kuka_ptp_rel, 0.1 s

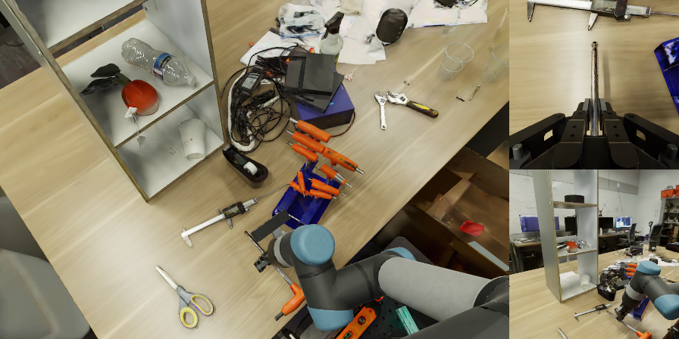R joints -200 -84 152 -173 -78 -16, 395 50 84, 32 10 -94, -3 -99 -12, 10. Camera 214 228 1048, 36 -28 -89, -64 -76 -2

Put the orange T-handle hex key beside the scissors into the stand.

PTP_REL {A1 -1.14, A2 -1.12, A3 -3.35, A4 8.66, A5 -0.05, A6 0.00}
GRIP(0.1)
